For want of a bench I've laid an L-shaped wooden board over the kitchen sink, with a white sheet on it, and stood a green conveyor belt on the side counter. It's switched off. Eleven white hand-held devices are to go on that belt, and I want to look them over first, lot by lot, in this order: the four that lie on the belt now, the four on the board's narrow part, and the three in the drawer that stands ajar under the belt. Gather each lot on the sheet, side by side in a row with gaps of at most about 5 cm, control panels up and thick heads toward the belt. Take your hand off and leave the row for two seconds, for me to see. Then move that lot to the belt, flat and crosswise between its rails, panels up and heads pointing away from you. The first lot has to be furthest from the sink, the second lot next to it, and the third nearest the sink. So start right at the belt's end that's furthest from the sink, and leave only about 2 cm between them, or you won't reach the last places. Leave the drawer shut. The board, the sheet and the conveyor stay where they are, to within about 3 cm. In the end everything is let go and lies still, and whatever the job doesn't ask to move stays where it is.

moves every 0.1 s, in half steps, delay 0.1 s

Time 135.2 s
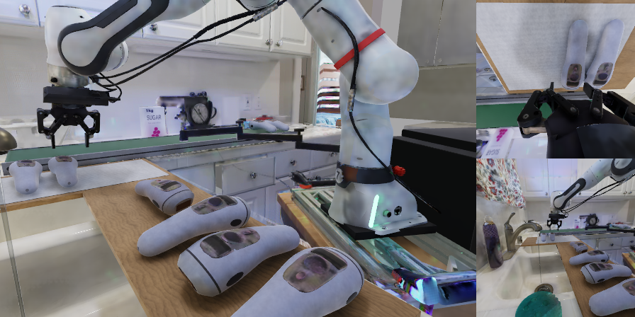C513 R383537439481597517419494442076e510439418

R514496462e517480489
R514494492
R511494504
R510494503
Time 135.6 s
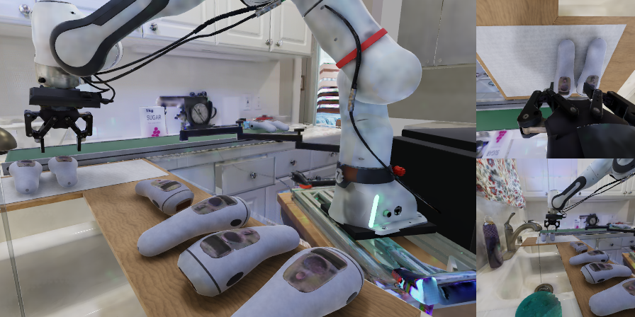C513 R383537431480596517419494442076e510437415

R509496500
R510496499
R511496497
R508496498
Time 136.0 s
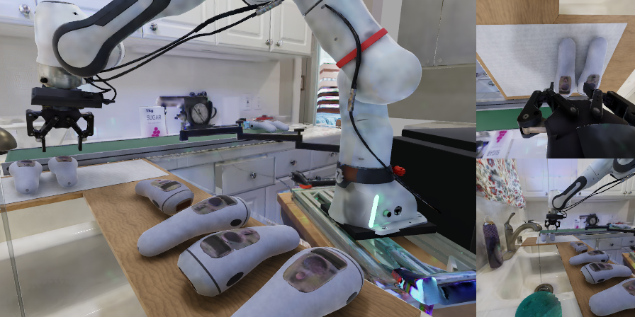C513 R384537432479596517419493442076e511437415

R506496497
R502498496
hold
R496502498
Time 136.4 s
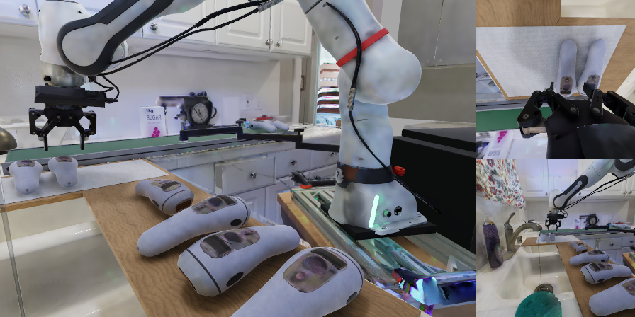C513 R385536431478596517419492442076e512435415

R496502500
R496502500
R495502502
R495502502
R495502502
R496502500
R496502500
R494524503
R490546506500496500500
R487564507
R484578507
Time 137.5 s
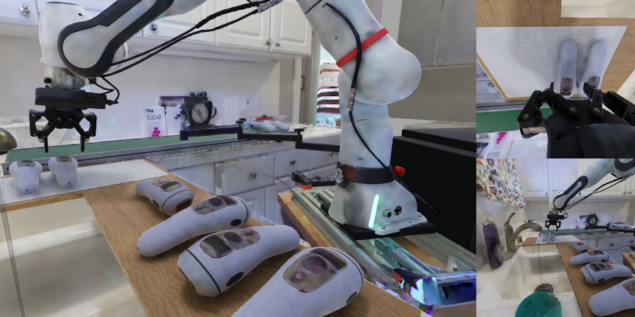C513 R385539431478596516419492442076e511436416

R484576507
R483570506
R483552506
R481538506
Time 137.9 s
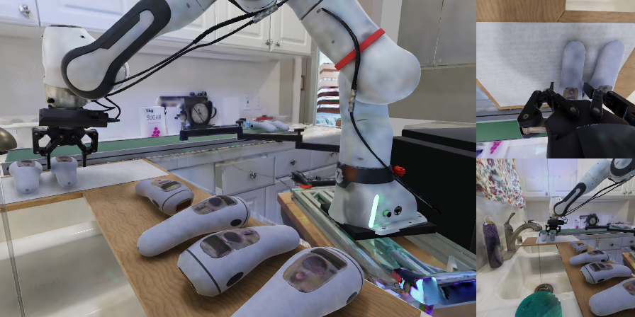C513 R384550432479596516420492441076e508440416

R483520506
R484510505
R489502503
R494500503
